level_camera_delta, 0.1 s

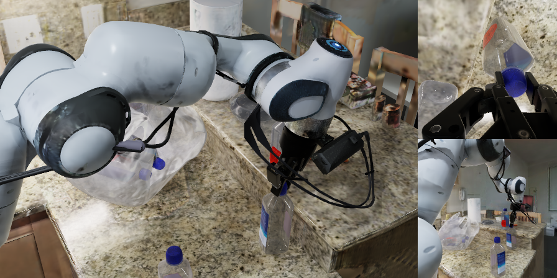R 155 707 862, -18 98 11, -69 -5 -72, 31. Camera 886, 0 56 83, 100 0 0

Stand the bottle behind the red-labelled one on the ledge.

R494470501501531499470
